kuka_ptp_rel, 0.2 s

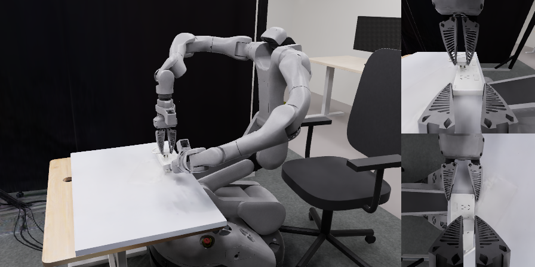R joints 14 -24 -107 -96 43 -63 50, 498 -36 73, 2 4 -100, 100 4 2, 34. L joints 42 54 69 -79 -41 -10 -57, 477 29 20, 1 -88 -47, -100 -1 0, 94. Camera 867 1419 701, -32 -88 -34, -94 35 0

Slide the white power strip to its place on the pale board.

R: PTP_REL {A1 0.07, A2 0.02, A3 -0.02, A4 -0.04, A5 0.17, A6 -0.04, A7 -0.05}
R: GRIP(20.2)
L: GRIP(70.0)
